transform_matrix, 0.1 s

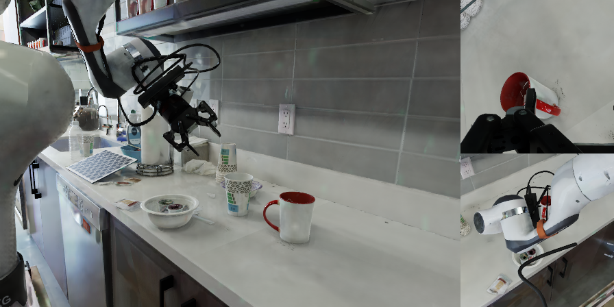R 470 195 235, 19 -83 -53, -70 26 -66, 69. Camera 29 -424 366, 63 75 -20, 77 -63 3
matrix: -0.686 -0.703 0.188 0.470 -0.496 0.263 -0.827 0.195 0.532 -0.661 -0.529 0.235; gripper: 0.069

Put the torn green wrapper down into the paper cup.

matrix: -0.684 -0.705 0.188 0.472 -0.497 0.262 -0.827 0.197 0.534 -0.659 -0.530 0.233; gripper: 0.070
